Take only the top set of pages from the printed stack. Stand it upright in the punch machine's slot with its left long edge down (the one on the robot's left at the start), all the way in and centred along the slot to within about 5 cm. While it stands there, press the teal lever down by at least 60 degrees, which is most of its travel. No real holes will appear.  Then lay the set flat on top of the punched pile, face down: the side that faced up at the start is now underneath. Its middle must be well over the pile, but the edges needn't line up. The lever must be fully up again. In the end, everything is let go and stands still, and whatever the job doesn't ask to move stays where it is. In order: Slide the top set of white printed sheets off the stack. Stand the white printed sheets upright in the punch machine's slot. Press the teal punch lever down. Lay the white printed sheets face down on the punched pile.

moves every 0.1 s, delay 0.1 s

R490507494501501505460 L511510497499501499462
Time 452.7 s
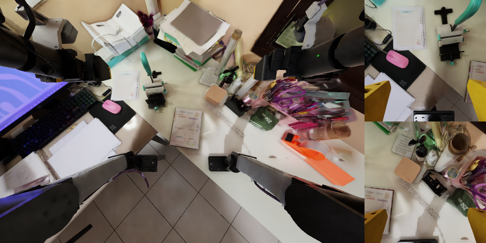C573 R571565309501589546600501497093 L431565310503590544600496501093

R480515488502502510460 L522520493498502498462
R472519484503503515460 L529526490499502498480
R466514483506503517477 L530521490502501498500
R464510486508503519487 L529517492504500499500
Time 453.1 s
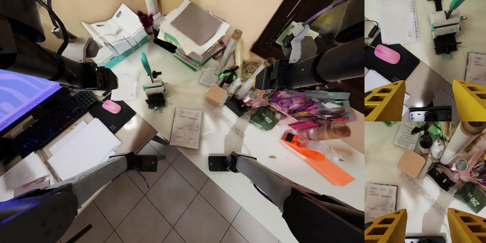C573 R566573304494590544599510494033 L440575306507593536600494496055

R464511488508503519500 L528516495504499498500
R463512489508504520500 L528519495504498498500
R463513489508504520500 L528520496504498497500
R464512489507504520500 L528520495504498497500
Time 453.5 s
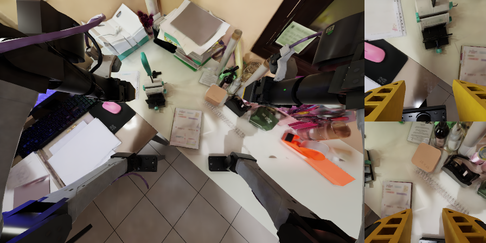C573 R555582297480585548596528491032 L452586302511594533599492491055

R464511489507504521500 L528519496504498497500
R464511489507504521500 L528520497504498497500
R464511489507504521500 L528519497504498497500
R464510489507504521500 L529520497504497496500
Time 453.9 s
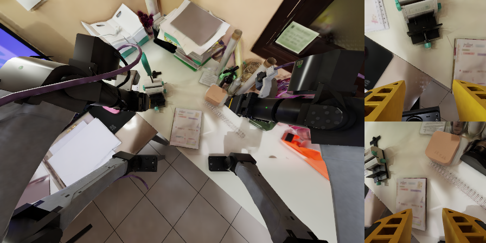C573 R546588292469580551590542489032 L461594299512594530599491489055

R465510490507504521500 L530519497504497496500
R466510490506505521500 L529520497503497495500
R468511492506505520500 L530520498503497495500
R470511494506505519500 L530521498503497495500
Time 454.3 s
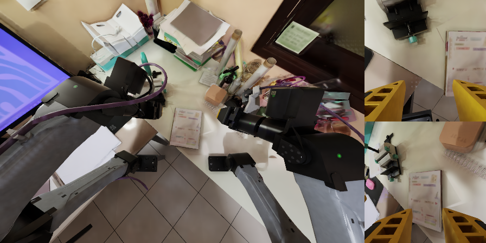C573 R534596285455571555580559490032 L472604294516595528598488486055

R474512497506506517500 L531522499503498495500
R480515502505507513500 L531525499502498496500
R486518507505508509500 L531528500501498496500
R490516511505508507500 L529526500501498496500
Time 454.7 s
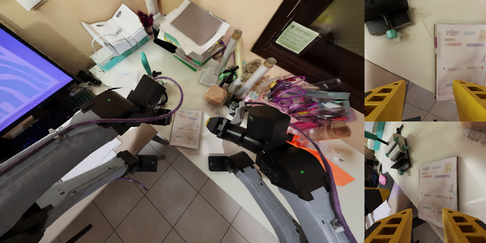C573 R528604282448566555574566490032 L480612291518595526598486484055

R491518513506507505500 L523527502502497496500
R492517513506506504500 L519525504503497497500
R492516513507504504500 L515524505503497497500
R495505512507504504500 L511516507504497497500
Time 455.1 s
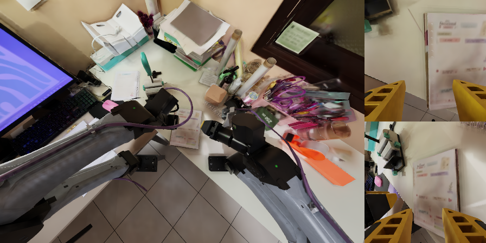C573 R525615283449566555573567486032 L486622290519595524597485484055

R496495512507503504500 L509513507504497497500
R496488510507503504500 L507511507504497498500
R497490508506502503500 L506512505503498499500
R498492506505502502500 L504512504
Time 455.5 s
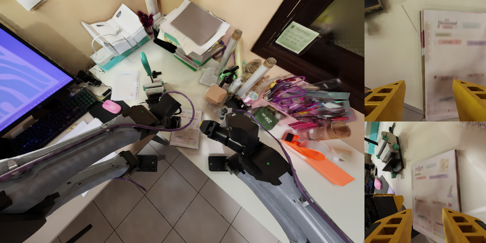C573 R524615284449564558571569487032 L488627290520594526597483485055

R499493505505501502500 L504510504
R499494504504501501500 L503509504
R499497503 L503509504
L503509503
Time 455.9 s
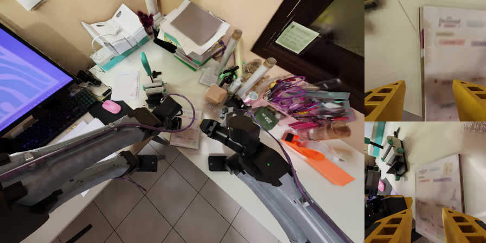C573 R524613286449561561570570489032 L488630290520594527597483485055

L503507503
L502504503
L501502503
L500501502
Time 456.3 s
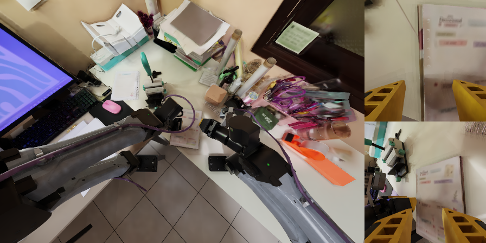C573 R524613286449561561570570489032 L489631291521594527597483485055

L500502501
L499502501
hold
hold
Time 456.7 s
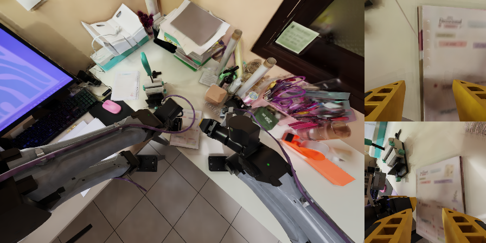C573 R524613286449561561570570489032 L489631291521594528597483486055

hold
hold
hold
hold
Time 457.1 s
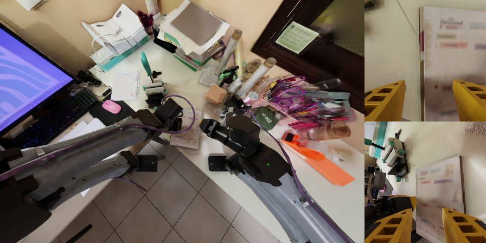C573 R524613286449561561570570489032 L489632291520594529598483486055

L502506500500501500500
L504510500500502500500
L504511500
L505509501500503499500
L505506502
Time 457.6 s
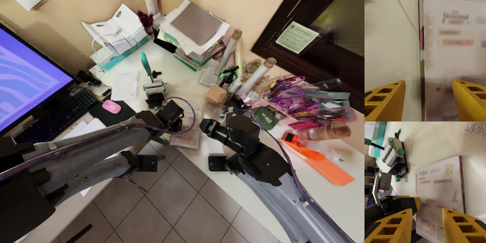C573 R524613286449561561570570489032 L489635291520594527598484485055

L505506502
L504507501
L503508501
L503506501
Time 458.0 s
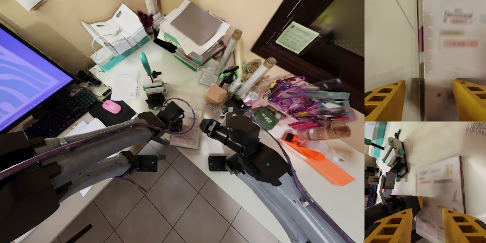C573 R524613286449561561570570489032 L490638291520594528597483485055

L503504500
L501503499
L500503497
L499503497
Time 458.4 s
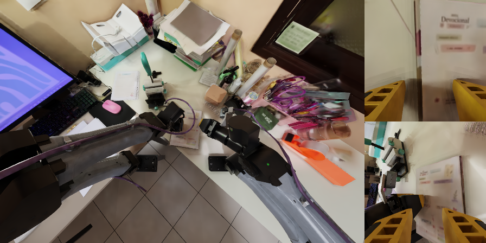C573 R524613286449561561570570489032 L490638292521593529597482485055

L499503497
L499503497
L499503497
L499503497
